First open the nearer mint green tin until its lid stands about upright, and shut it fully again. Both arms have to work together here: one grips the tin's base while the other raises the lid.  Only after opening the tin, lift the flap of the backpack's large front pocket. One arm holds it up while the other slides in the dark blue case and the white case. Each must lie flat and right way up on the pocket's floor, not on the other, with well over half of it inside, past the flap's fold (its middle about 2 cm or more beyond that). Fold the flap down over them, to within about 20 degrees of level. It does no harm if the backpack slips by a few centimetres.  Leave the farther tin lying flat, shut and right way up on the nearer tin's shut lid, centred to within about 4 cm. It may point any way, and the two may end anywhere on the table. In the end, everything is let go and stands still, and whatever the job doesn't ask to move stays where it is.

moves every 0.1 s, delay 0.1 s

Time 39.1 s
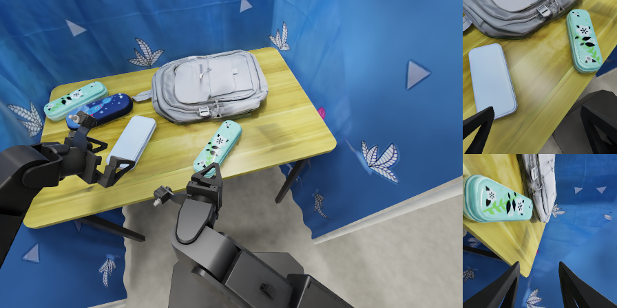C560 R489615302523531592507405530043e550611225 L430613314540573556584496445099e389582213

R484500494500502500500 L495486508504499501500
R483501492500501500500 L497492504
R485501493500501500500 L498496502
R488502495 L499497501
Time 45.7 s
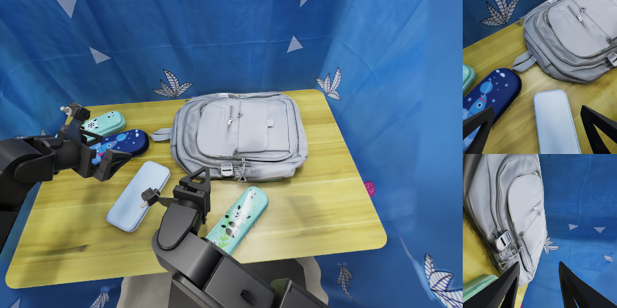C560 R483615301524530592508405529043e544610225 L427609315537571560586499448099e390582211

B521498507
B521497507
B520497507
B520497507
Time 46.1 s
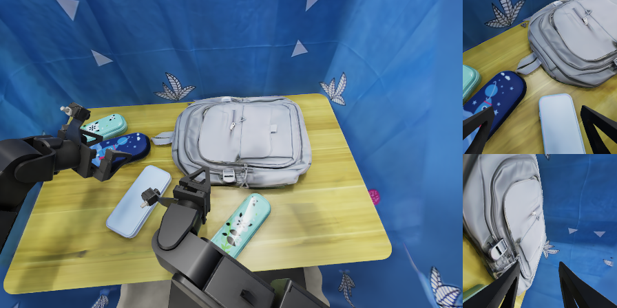C560 R484614301527530591509405529043e542609224 L428608317539571559584499446099e388581214

B520497507
B521498507
B521498508
B521498508
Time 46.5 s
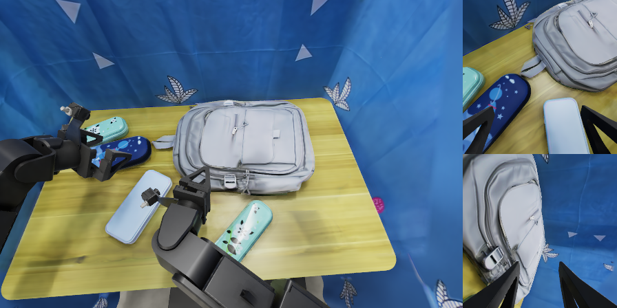C559 R485613303525530592508405529043e545609228 L429608318538571560585499447099e391581215

B521497508
B521497507
B516497505
B511498503
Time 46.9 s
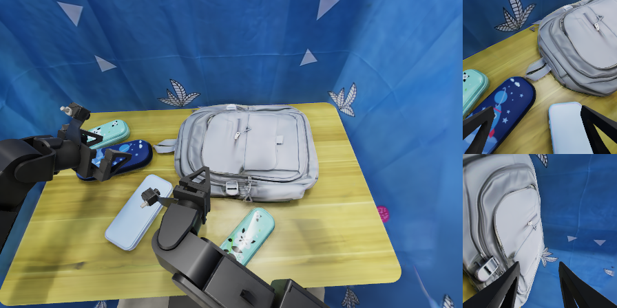C560 R483612304525530592508405529043e544608228 L427606319538571560585499448099e390579215

B506499501
hold
hold
hold
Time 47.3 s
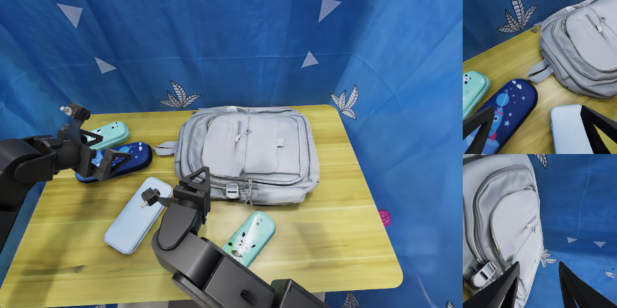C560 R487614303526530592508405529043e547610227 L431608318538571559585499447099e392582215

R500507500e500507500 L500507500e500506500
R500514500e500514500 L500514500e500513500
R500520500e500520500 L500521499e500520500
R500526500e500526500 L500527499e500526500
R500525500e500525500 L500526499e500524500
R500523500e500522500 L500523500e500522500
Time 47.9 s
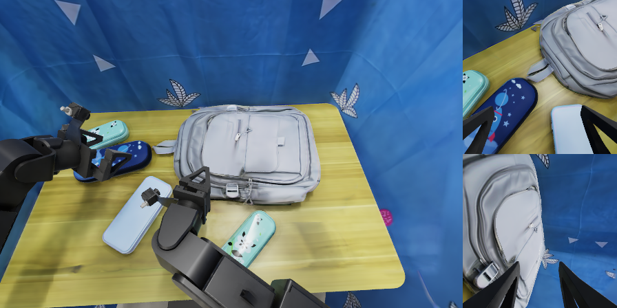C561 R483611302524530592508405529043e545607227 L427606317537571560586499449099e391579213

R500520500e500520500 L500521500e500520500
R500518500e500518500 L500519499e500518500
R500516500e500516500 L500517499e500516500
R500514500e500514500 L500515499e500514500
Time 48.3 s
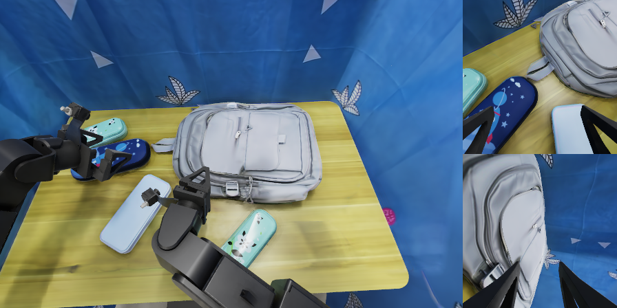C559 R484614303525530592508405529043e544609227 L428608318538571560585499447099e390581214

R500512500e500512500 L500513500e500512500
R500510500e500510500 L500511500e500510500
R500508500e500508500 L500509499e500508500
R500506500e500507500 L500507499e499506500
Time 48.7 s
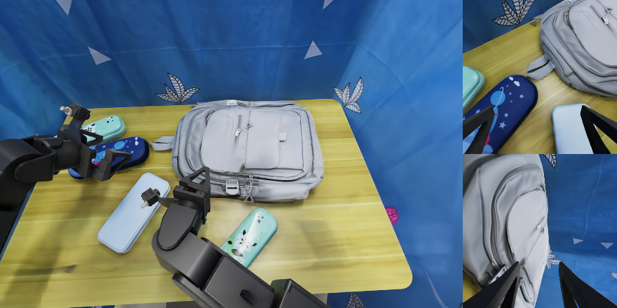C560 R485614305525530592508405529043e545608229 L429607320538570560585499447099e391580217

R500503500e500507500 L499506500e498505500
R501503500e500507500 L500507500e499507500
R501503500e500507500 L500507499e500506500
R501503500e500507500 L499507499e499506500
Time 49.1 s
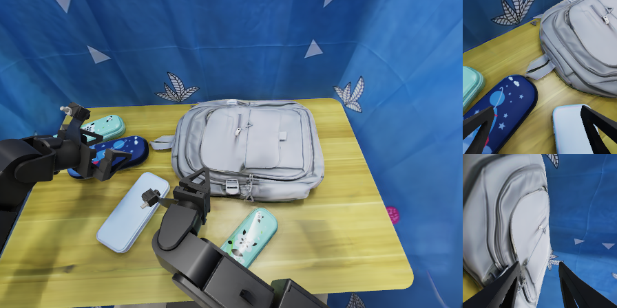C560 R483613302525531592508405530043e543608226 L427606317538570560585499447099e389580213

R501503501e500507501 L500507499e499507500
R501503500e500507500 L500507500e499506500
R500503500e500507500 L499506500e499505500
R501503500e500506500 L500506499e500506500
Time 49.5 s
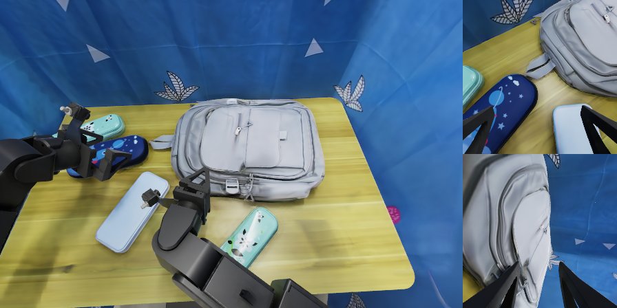C560 R483613302525531592507405530043e543608226 L427607317538570560585499448099e389580213

R501501501e500505500 L500505499e500504500
Re500504500 L500503499e499503500
Re500504500 L499503499e499502500
Re500504500 L499503500e499502500
L499503500
L499503500
L499503500
L500502500
hold
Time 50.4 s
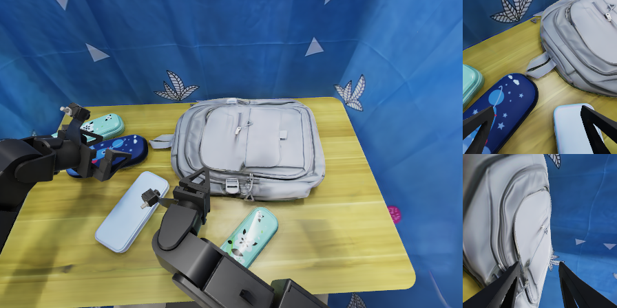C560 R483613302525531592508405530043e543608226 L427607317538571560585499448099e389579214

hold
R500506505 L493503502497505504460
R501513510500500499500 L486504505494510509460
R502521513 L478503510492512511460
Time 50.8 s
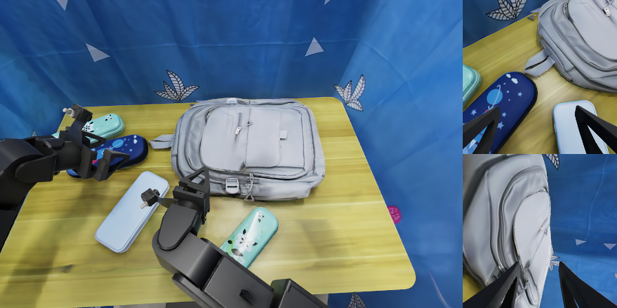C560 R482615303524530592508405529043e543608227 L424608317538576552580502440057e386576218

R503521516500500498500 L478502511492512511481
R503514511 L480506508492511511500
R503508505 L483507507491511510500
R503504502 L482505508491511510500
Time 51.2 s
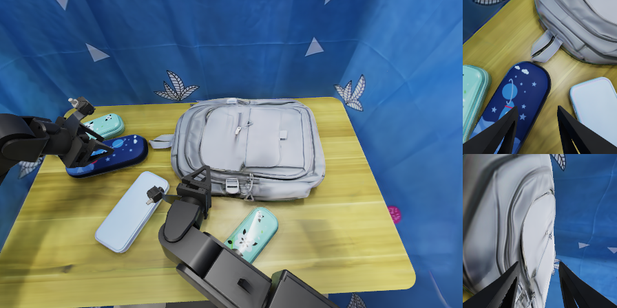C560 R483618306524529592507404529043e543607229 L418609320534586538569506427045e380568228

R503504502 L480504510492511510500
R503504502 L480504508492511510500
R502503502 L480505507492510511500
R501502502 L481504508492510510500
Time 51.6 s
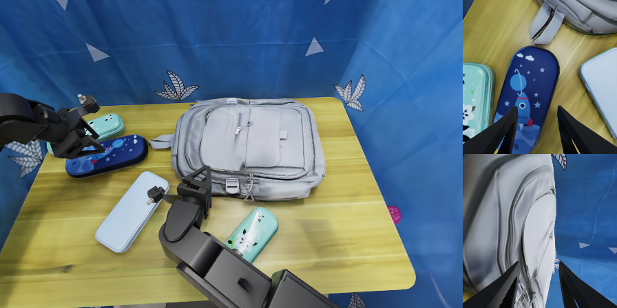C560 R483619306524530592507405529043e544607229 L412611323525594523554507416045e377562240

R501501501 L481504508492511510500
L481504508492509509500
L484504507493507508500e497480524
L489504505495506506500e497480521
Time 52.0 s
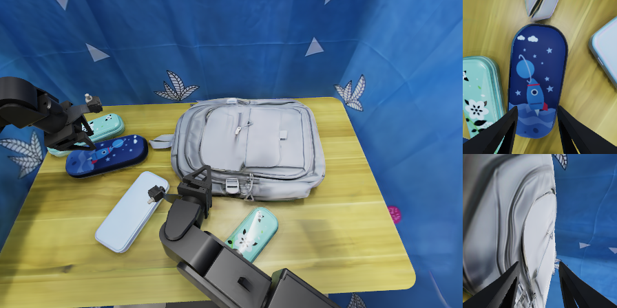C560 R483619306525530592507405529043e544607229 L406613326516598511540504408045e377557249

L490501501497504505500
L490501501497502504500
Re501501505 L492502501497504504500
Re501501505 L492502504497504504500
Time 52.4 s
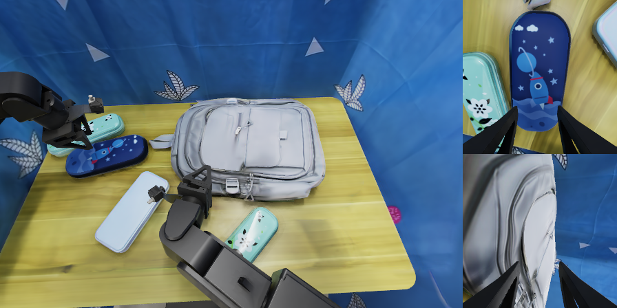C560 R483620306525531592508405530043e544607230 L403613326510599506534502406045e377552255

R499498501 L492502505497504505500e500486515
R499501498 L493503504496504504500e499484516
R499502497 L495501501497504504500
R500502498 L494500500
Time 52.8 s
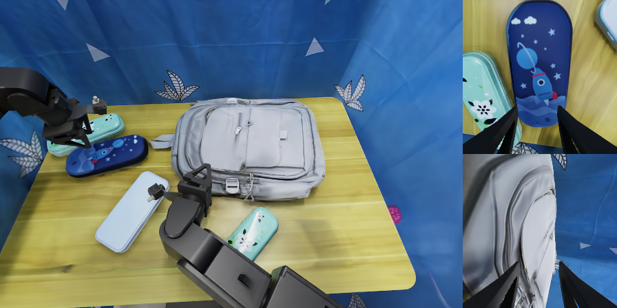C560 R483619307524530592508405529043e544607230 L401614328505600502528500404045e377549259

R500502499 L497501499
L497500499
L497500500
L498500500
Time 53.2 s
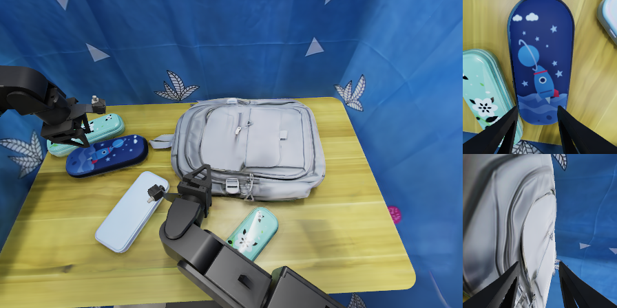C560 R483619307524530592507405529043e544607230 L401614327505600501528500404045e377549260

hold
hold
hold
hold
hold
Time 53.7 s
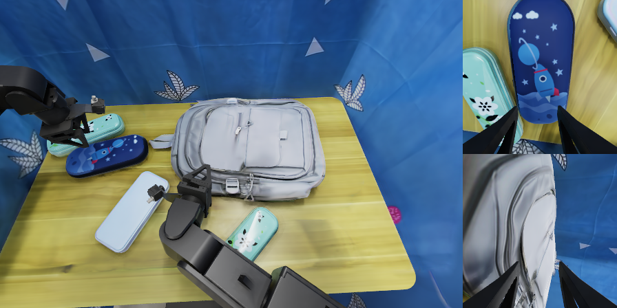C560 R483619307524530592508405529043e544607230 L401614327505600501528500404045e377549259

hold
L497512497500499500500
L494522494501498500500
L496527491499497498500
L498523492499497498500
L498517497
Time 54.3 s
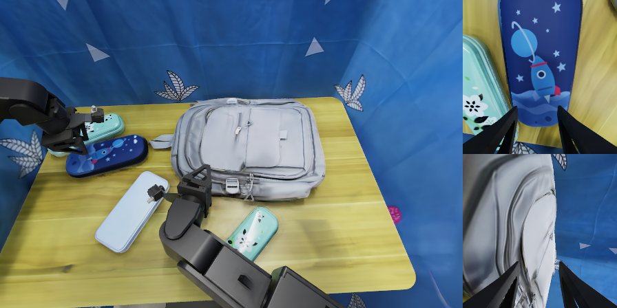C560 R483619307524530592507405529043e544607230 L395621325502600502531501405045e377551257

L504512497
L506512498
L508512500e503503503
L507513500e503504504
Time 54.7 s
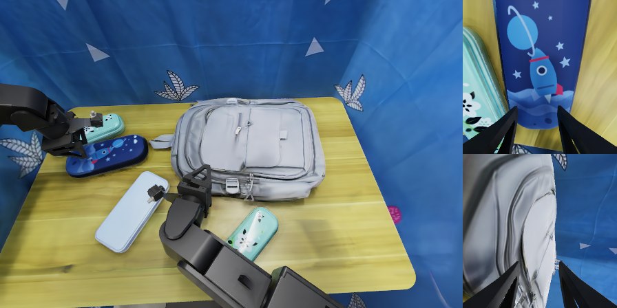C560 R483619307524530592507405529043e544607230 L395624325503600503532501405045e377552257

L504513497
L504511500
L507512500
L508510501
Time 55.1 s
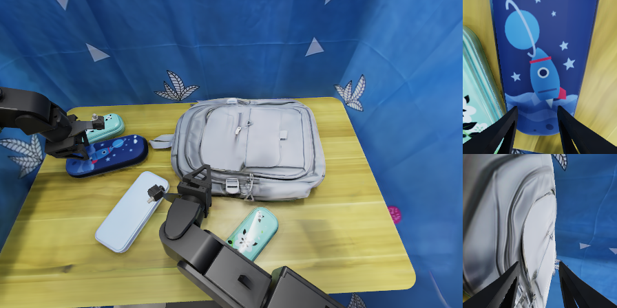C560 R483619307524530592507405529043e544607230 L394626325503600503532502405045e378552257

L508508500
L506506499
L506505499
L506505499
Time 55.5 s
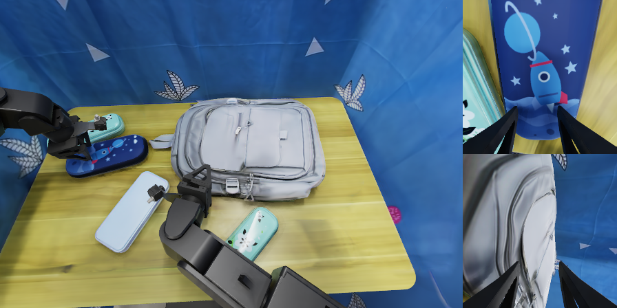C560 R483619307524530592507405529043e544607231 L395627325503600503532501405045e378553258

L506505499
L506505499
L504504499
L501502499
hold
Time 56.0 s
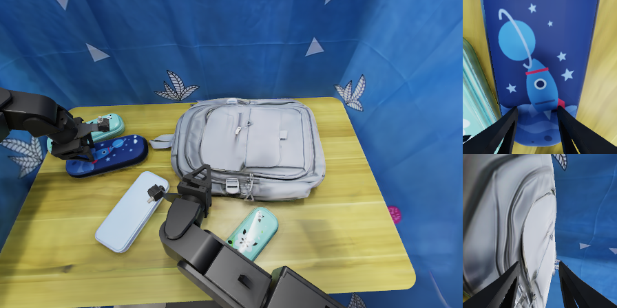C560 R483619307524530592507405529043e544607231 L396628324504600502531500405045e379554258

hold
L500502500
L500504500
L500505500
L504505493
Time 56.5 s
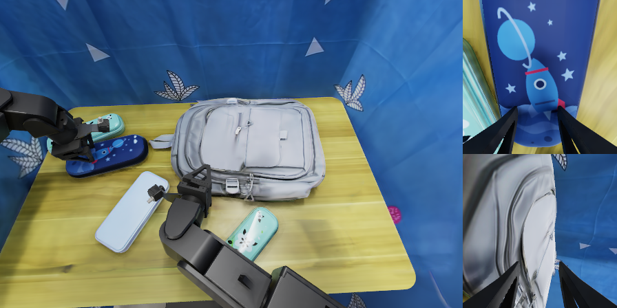C560 R483619307524530592507405529043e544607231 L396629324504600502531501405045e378554257

L508505485
L511504480
L511505479
L508503483
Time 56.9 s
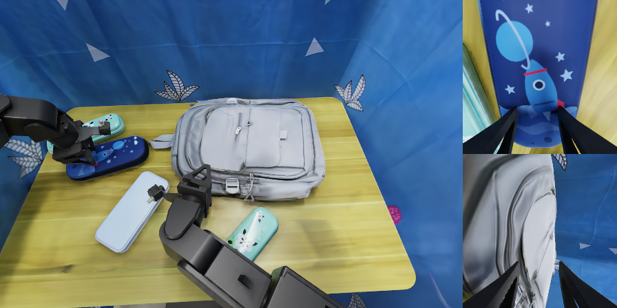C560 R483619307524530592507405529043e544607231 L398629321503600504533502406045e377554254

L506503488
L504504489
L504504489
L506504487
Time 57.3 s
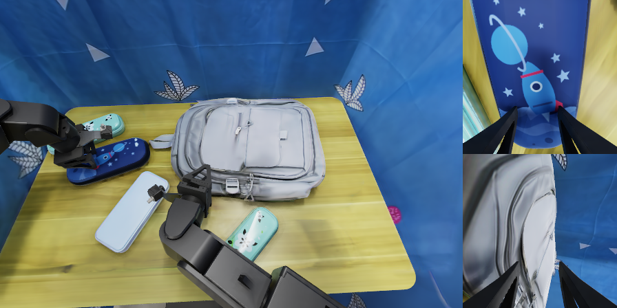C560 R483619307524530592507405529043e544607231 L400629319503600504533502406045e376554252

L506504486
L506505486
L504505489
L503505491
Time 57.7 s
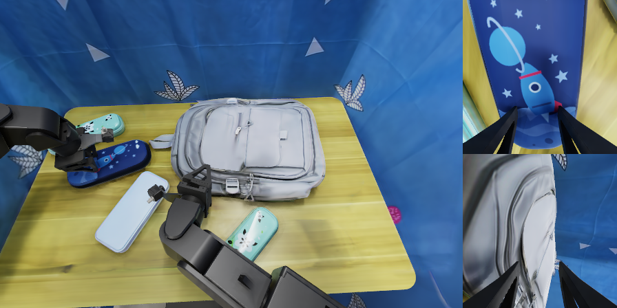C560 R483619307524530592507405529043e544607231 L401629316503600504532503405045e376554250

L501504493
L501504493
L501505493
L500500500500500500500
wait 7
L497484499500500500540
L493468498499500500540
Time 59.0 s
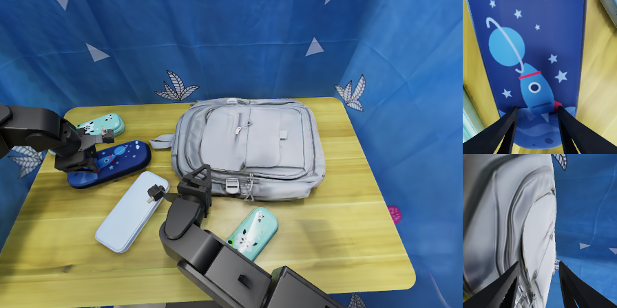C560 R483619307524530592507405529043e544607231 L403628316505600502533500406059e375552249

L477471497500501504540
L466480499501501505521
L469491495500500505509
L481495499500499503500
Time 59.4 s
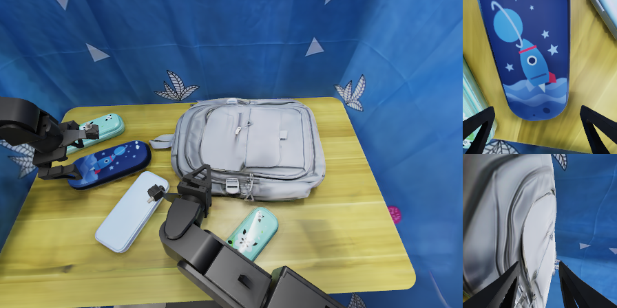C560 R483619307524530592507405529043e544607231 L395620313501600501530500405099e372547248

L483496499500499502500
L482496499500499502500
L479495499500499504500
L480495500500499503500
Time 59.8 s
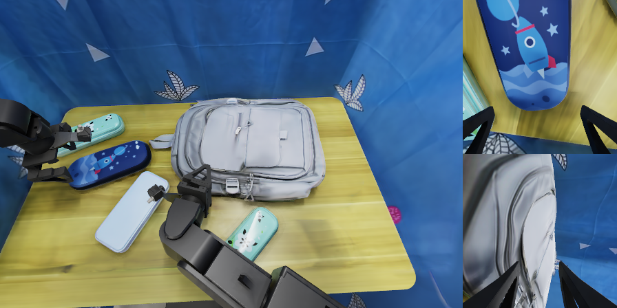C560 R483619307524530592507405529043e544607231 L390620311499600499530499405099e371546247

L485496501
L486496502501499502500
L486495502501499503500
L486494502501498503500
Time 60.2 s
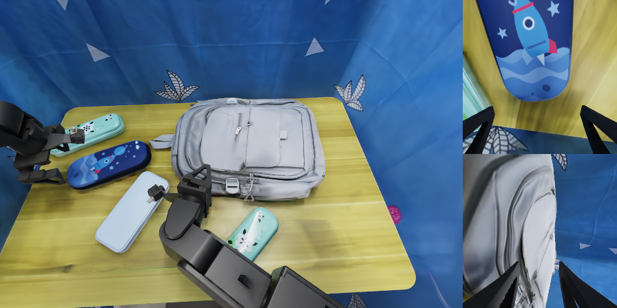C560 R483619307524530592507405529043e544607231 L387620310498600498530498404099e371544246

L487494502
L489494503
L491495503
L493495504
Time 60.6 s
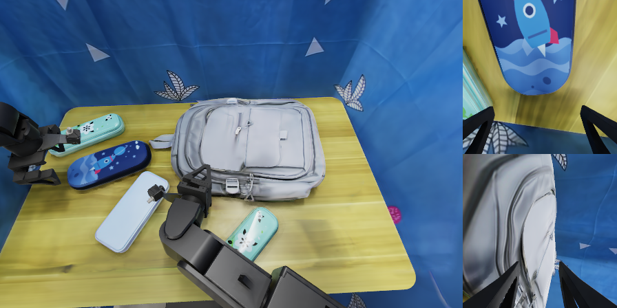C560 R483619307524530592507405529043e544607231 L385620310497600497530498405099e371544246

L494495504
L494496504
L494495504
L495496503
L497498502
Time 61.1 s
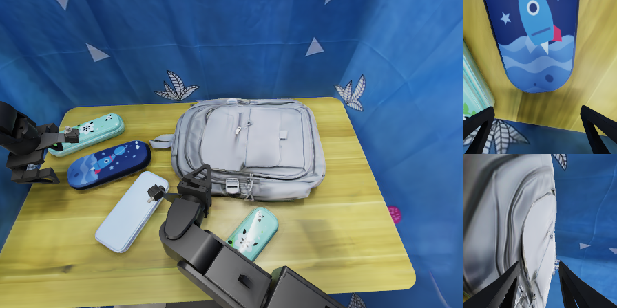C560 R483619307524530592507405529043e544607231 L384619311496600499531500405099e370543246

hold
hold
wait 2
R501502502502501499500 L500516497500497498500
R502504504503501499500 L499531495501494497500
